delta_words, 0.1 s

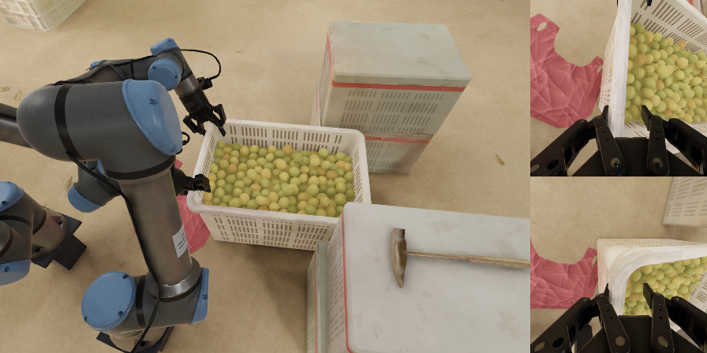R -164 793 723, 39 88 -27, 91 -41 0, 56. L -192 790 502, 38 87 31, 92 -40 -1, 56. Camera 1073, 0 82 57, 100 0 0

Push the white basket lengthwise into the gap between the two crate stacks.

R right 3 up 1 near 1 tipaway 0 open 1 L right 2 up 1 near 1 tipaway 0
